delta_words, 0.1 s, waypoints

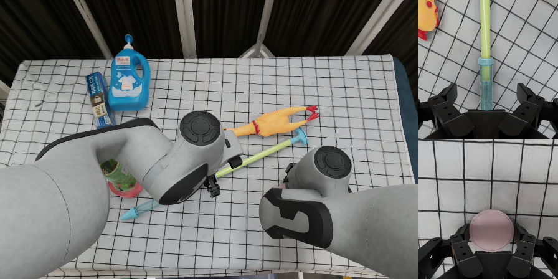R 227 834 148, 0 100 0, -2 0 -100, 61. L -21 756 185, 0 100 0, 41 0 -91, 85. Camera 852, -1 93 36, 100 1 0

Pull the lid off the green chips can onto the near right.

R left 1 up 2 away 1 tipaway 0 close 40 L up 1 tipaway 1 tipright 1 close 1
